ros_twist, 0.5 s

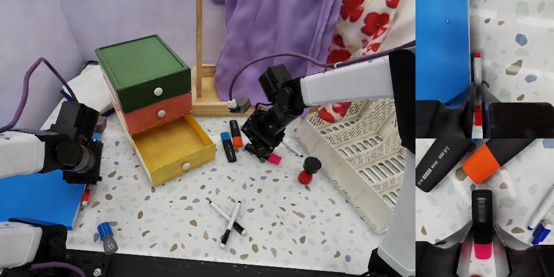R 347 -112 17, 20 35 -92, 88 -47 1, 26. L 213 323 21, 48 23 -85, 15 -97 -18, 8. Camera -111 8 568, 66 4 -75, 8 -100 2

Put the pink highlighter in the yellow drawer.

right_twist: {linear: {x: 0.001, y: -0.002, z: 0.000}, angular: {x: 0.00, y: 0.01, z: 0.00}}
right_gripper: {position: 0.000}
left_twist: {linear: {x: -0.007, y: 0.015, z: 0.000}, angular: {x: 0.00, y: 0.00, z: 0.04}}
left_gripper: {position: 0.000}
